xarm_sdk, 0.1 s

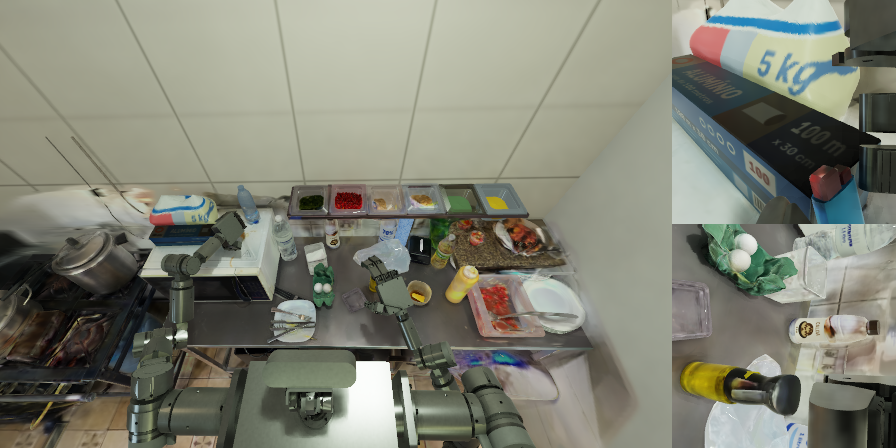R 406 -160 342, 44 45 -78, -90 18 -40, 122, tips -60 -29 152, -100 -166 147, -78 -189 142, -6 -90 63. L 647 468 371, 14 75 -65, 99 -6 14, 36, tips -57 86 125, -62 128 121, -38 152 127, -11 105 33. Camera -55 -61 1267, 64 3 -77, 2 -100 -3
right.set_servo_cartesian([405.5, -160.5, 341.7, -152.7, 28.8, -87.5])
right.set_gripper_position(834)
right.move_thumb(-60.2, -29.0, 151.7)
right.move_index(-100.3, -166.2, 146.7)
right.move_middle(-77.8, -189.1, 142.4)
right.move_ring(-5.6, -89.8, 63.4)
left.set_servo_cartesian([647.5, 468.3, 370.9, 168.2, -48.6, 95.4])
left.set_gripper_position(239)
left.move_thumb(-57.0, 85.7, 125.4)
left.move_index(-61.6, 128.3, 121.4)
left.move_middle(-38.3, 152.0, 126.7)
left.move_ring(-11.0, 104.8, 32.6)

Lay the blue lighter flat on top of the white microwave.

right.set_servo_cartesian([406.1, -159.0, 340.1, -152.9, 28.6, -87.5])
right.set_gripper_position(849)
right.move_thumb(-59.6, -29.8, 151.5)
right.move_index(-99.9, -165.5, 146.8)
right.move_middle(-77.6, -188.8, 142.4)
right.move_ring(-5.5, -89.9, 63.8)
left.set_servo_cartesian([648.3, 470.8, 372.4, 168.4, -44.6, 95.3])
left.set_gripper_position(253)
left.move_thumb(-56.9, 85.8, 125.3)
left.move_index(-61.4, 127.7, 121.2)
left.move_middle(-38.0, 151.4, 126.6)
left.move_ring(-11.1, 104.8, 32.2)
